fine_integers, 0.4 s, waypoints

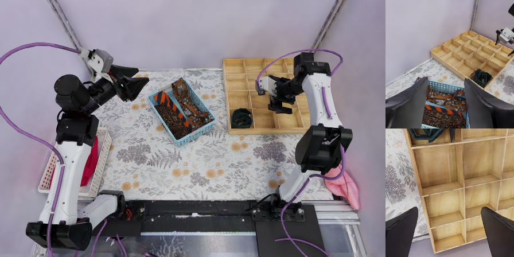R 386 -319 203, 27 36 -89, 96 -7 26, 83. L 305 169 451, 70 -71 8, -71 -70 2, 47. Camera -171 -1 960, 50 2 -87, 1 -100 -2
38599,-31858,20331,-21328,-20943,-7017,8266,30520,16945,45099,16777,-6826,18056,4723

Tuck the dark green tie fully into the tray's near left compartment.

38549,-32105,20940,-21461,-21202,-7181,8271,30509,16942,45101,16764,-6829,18088,4699
